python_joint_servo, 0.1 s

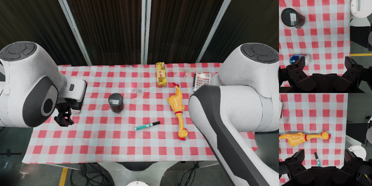R joints 0 -41 1 -152 0 112 45, 333 -246 307, 0 -2 -100, -100 -3 0, 85. L joints -1 -39 -1 -153 1 114 46, 338 246 301, 1 2 -100, -100 5 -1, 85. Camera 106 -9 867, 49 1 -87, 2 -100 0
right.servo_j([0.009, -0.712, 0.018, -2.660, -0.008, 1.954, 0.784])
right.gripper.move(0.085)
left.servo_j([-0.014, -0.689, -0.013, -2.667, 0.013, 1.984, 0.803])
left.gripper.move(0.085)

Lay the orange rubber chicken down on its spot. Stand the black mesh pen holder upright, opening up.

right.servo_j([0.005, -0.699, 0.022, -2.662, -0.006, 1.968, 0.823])
left.servo_j([-0.016, -0.669, -0.017, -2.664, 0.010, 2.001, 0.799])
